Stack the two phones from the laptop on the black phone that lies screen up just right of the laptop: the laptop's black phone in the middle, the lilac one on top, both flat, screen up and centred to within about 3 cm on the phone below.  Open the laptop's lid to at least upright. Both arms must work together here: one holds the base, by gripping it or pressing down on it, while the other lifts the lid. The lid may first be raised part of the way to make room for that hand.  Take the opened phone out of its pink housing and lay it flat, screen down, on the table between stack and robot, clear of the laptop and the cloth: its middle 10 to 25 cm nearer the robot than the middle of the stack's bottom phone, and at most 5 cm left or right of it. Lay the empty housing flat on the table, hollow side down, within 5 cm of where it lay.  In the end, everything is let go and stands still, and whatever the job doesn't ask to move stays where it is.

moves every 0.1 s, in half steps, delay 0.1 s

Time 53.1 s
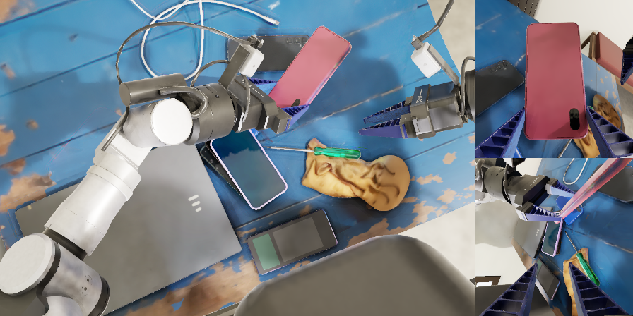C581 R551712298413549494537572559043e629661244 L525725317578551535559456433081e443666239

R498522457505498494486 L511534494509516533490
R499522460505498494491 L514534493509516533490
R497518463505498494488 L511536494511516534490
R496516465505498494492 L511536494511516534490e531484523
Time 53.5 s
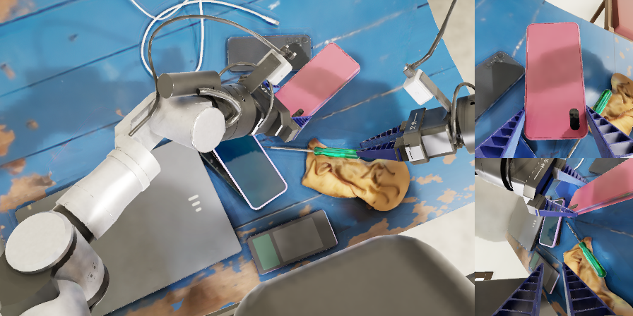C581 R550717289416554495540568562026e631660237 L527733316567567531560475424081e446660245

R497516468505498494489 L510534498511516534490e537488521
R498516471505498494493 L504536500510516531490
R497514472505498494492 L499538502508512526490
R496512474505498494495 L499538502506508520490
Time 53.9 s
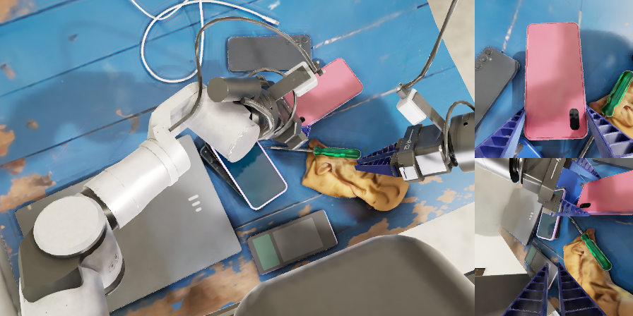C581 R550720283419558496542563565013e632659231 L528741315554579529554495416081e453658249

R497510477503498493495 L497532503504504511490
R498510479503498493500 L497528503
R499510482505498494500e499502484 L497520503
R499508484505498494500e499502484 L500512500
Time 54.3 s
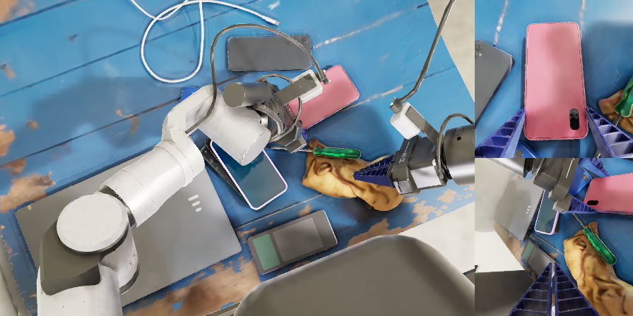C581 R550722279422562497544559567006e632658228 L528748315549582530551501414081e458659249

R499504488505498494500 L501504503500500500514
R499502493506498492500 L502500501500500500514
R501502494506498492494 L502498501500498500512
R499502493505496494494
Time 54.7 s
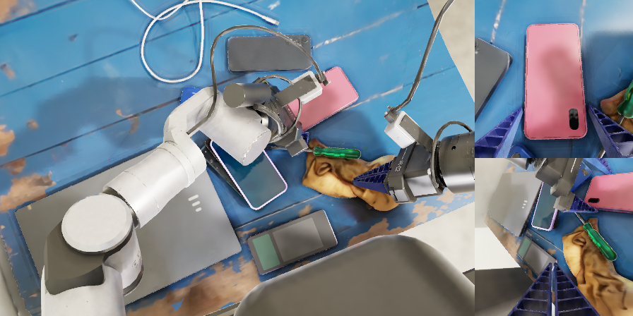C581 R550723277425566499547554570003e632657226 L528749315549582530552500414093e459659249

R500502496 L496488500
L492476498502498496500
L488456492506494492500
L487438490509488489500
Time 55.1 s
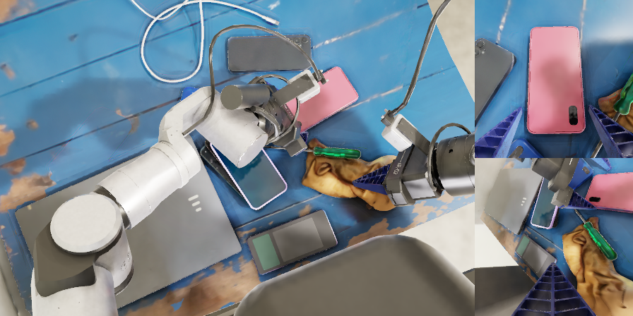C581 R549724276427568499547552572000e633657226 L527745315550581532554500416093e454658248

L486434478510490487469
L481438469510490487469
L480450471508490488482
L481450469508490486466
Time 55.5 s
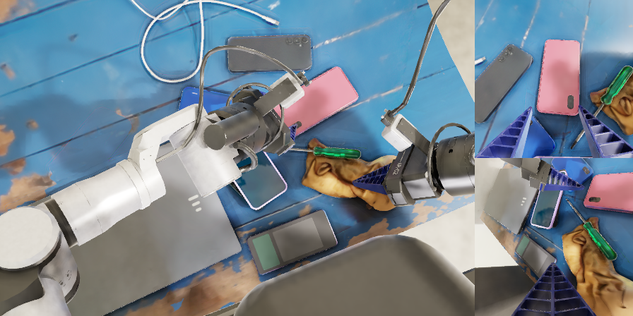C581 R549723276427568499547552572000e633656226 L521733312552574542561502421064e439654244

L473448468508488486468
L471452467506490487481
L488468479504494491500
L490474484503494493469
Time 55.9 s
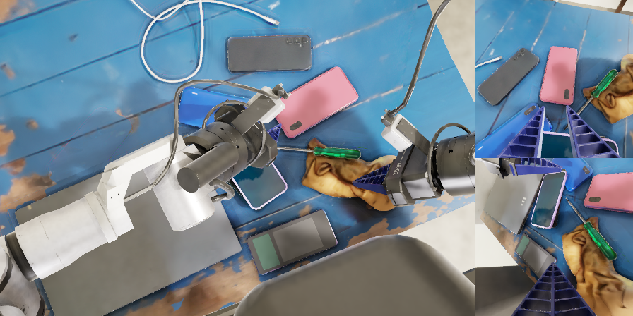C581 R549724276427568499547552572000e633656226 L516724306554567550567502426031e427656235

L486474483503494493469
L482474485504494495484
L489478486502496495500
L493482490502496495500
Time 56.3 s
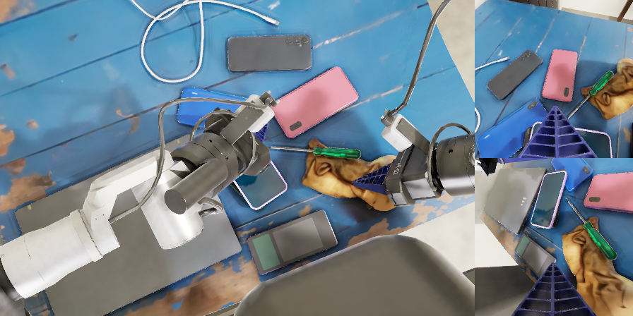C581 R549724276427568499547552572000e633656226 L512719303555564554569501428000e423657229

L494486493502496496500
L494488493502496496500
L494488495
L494490493502498496500
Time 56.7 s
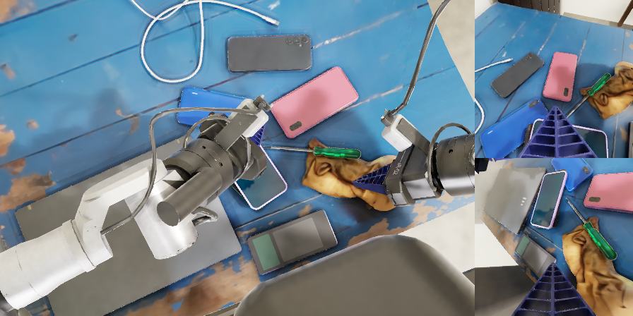C581 R549724276427568499547552572000e633656226 L511716302555562556571501430000e420657226

L495490496
L495492496500496496500
L499492497
hold
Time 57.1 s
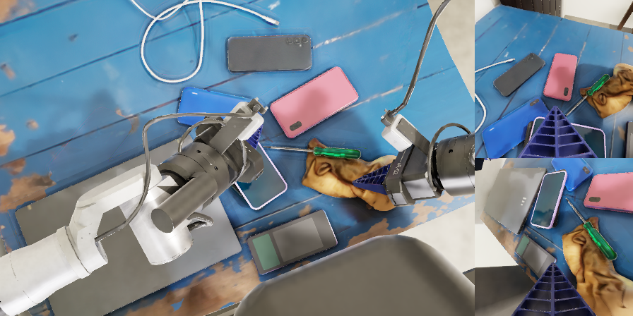C581 R549724276427568499547552572000e633656226 L510715301555561557572500430000e419657224

hold
hold
hold
hold
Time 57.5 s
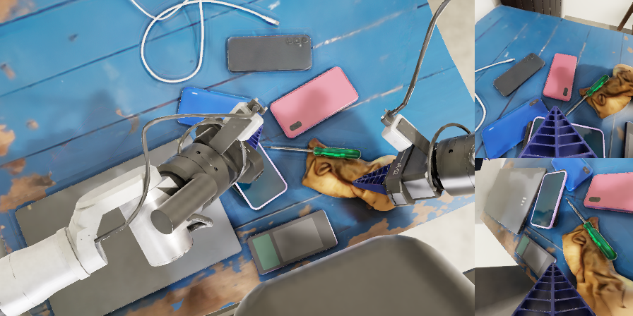C581 R549724276427568499547552572000e633656226 L510715301555560558572500431000e419657224

hold
L502500501e500502500
L508500497502500496500e502510495
L518500495502500490500e505522485
L527502490501500483500e508532477
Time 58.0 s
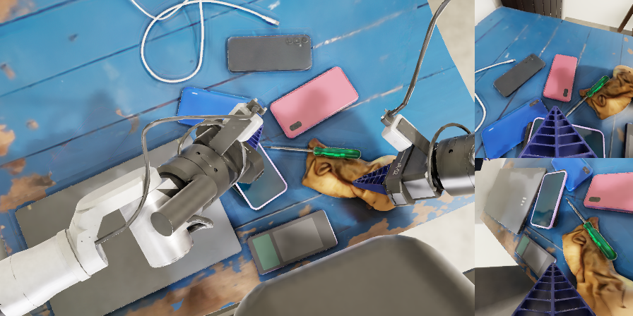C581 R549724276427568499547552572000e633656226 L511715300556559558572499431000e419659223

L527502490503498479500e510540467
L527502490504496477500e515548458
L525500489505494476500e519554449
L519498491506490472500e524556438
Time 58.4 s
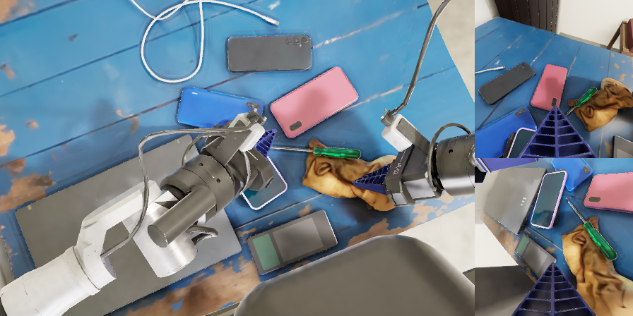C581 R549724276427568499547552572000e633656226 L516714298564548561572490432000e422667215

L510498492507486470500e529558427
L501500489507484470500e535556419
L487502490509480471500e541552411
L472508489508474473500e547546403
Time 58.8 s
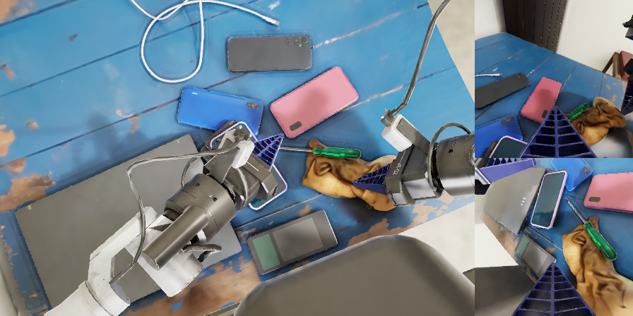C581 R549724276427568499547552572000e633656226 L518713296566529569575479438000e428679200

L457514483508470477500e554536397
L445520477508466482500e559526391
L432526467507464484500e564516389
L421534455505462489500e568502390
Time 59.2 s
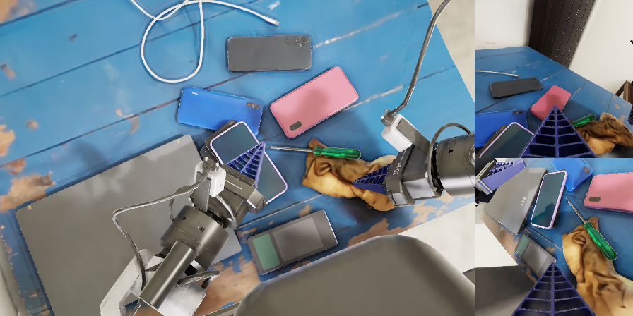C581 R549724276427568499547552572000e633656226 L509714292552514584583471453000e440685178

L413542445502460495500e571490392
L413546430501462498500e576480396
L411550415498462504500e578468402
L414550404496462509500e579458409
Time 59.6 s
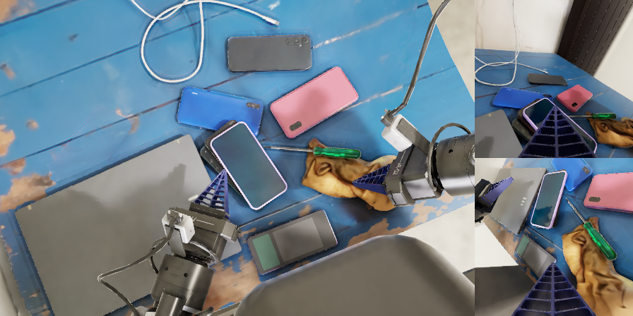C581 R549724276427568499547552572000e633656226 L491722280528509596592470476000e454683156

L422546392494464513500e577450419
L430542384492468514500e575444427
L438538381489472515500e572440438
L447530381488476517500e567438449
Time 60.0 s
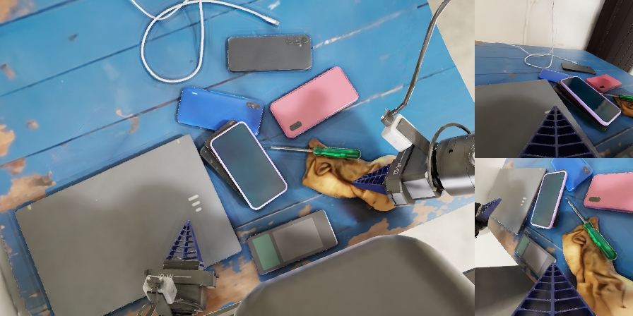C581 R549724276427568499547552572000e633656226 L476729258503514599598479500000e470673140

L458522384487478518500e561438458
L467518390486482516500e554442468
L474512402487486514500e548446476
L481508417488488512500e539454483
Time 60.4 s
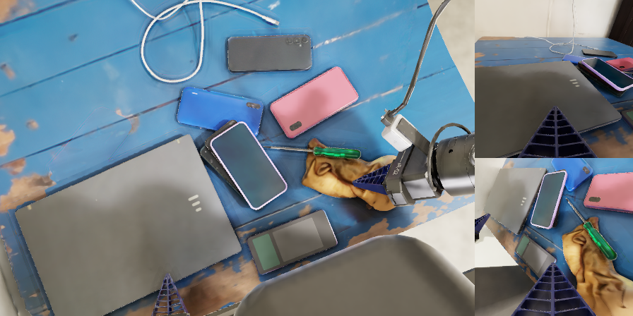C581 R549724276427568499547552572000e633656226 L468733235487521597599492515000e482661132

L489502433491490511500e532462488
L494502451492494507500e523472493
L495502472496498505500e512484497
L497502488e504496500
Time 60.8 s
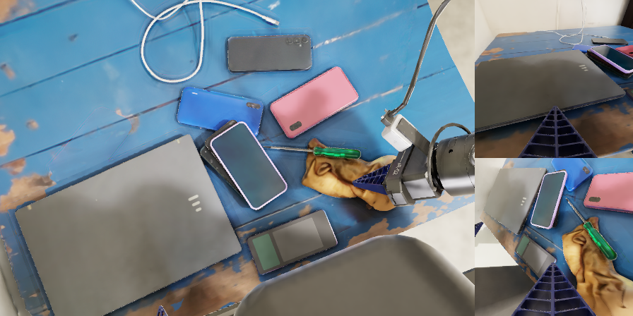C581 R549724276427568499547552572000e633656226 L465733223481526595598500520000e487653129

hold
hold
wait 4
R487506494502498501500 L499506502
R475510487505498502500 L498512504
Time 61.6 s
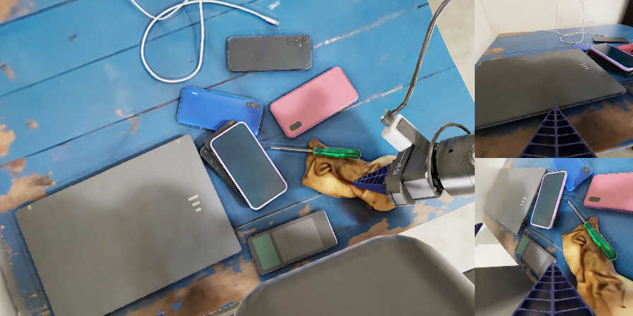C581 R549724276427568499547551572000e633657226 L465734222480526594598501520000e488653129

R454514477509496504500 L499516506
R442522467511494505500 L498518508500498500500
R460512477506494505500 L498512505
R462510478507494503500 L498510505e480512500
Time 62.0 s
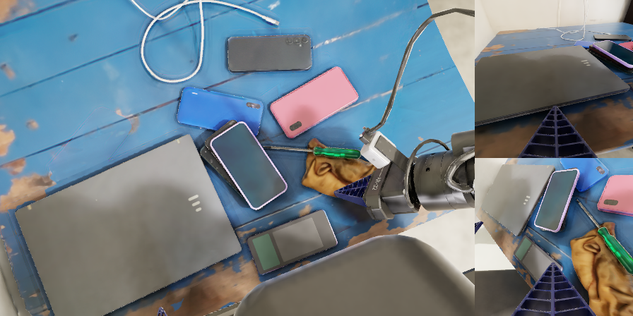C581 R541728272426567501543548576000e630661223 L465737223479526594598500521000e488656130

R452516476512494503500 L498516505e475516502
R441516466513492506500 L506518507
R443518470513492506500 L501518507
R445516471513492506500 L499518506
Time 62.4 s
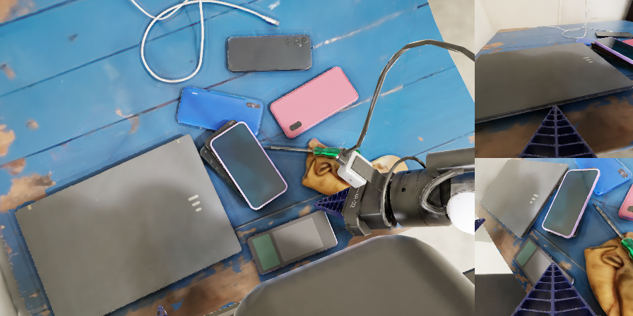C581 R532732266424565503539541582000e626665219 L465740223479526594598501522000e485659131

R448516474513492506500 L498516508
R452514476513492506500 L498516508501498498500
R456516476511494505500e469524472 L497516507
R460516477511494505500e470520473 L498516505e480516506
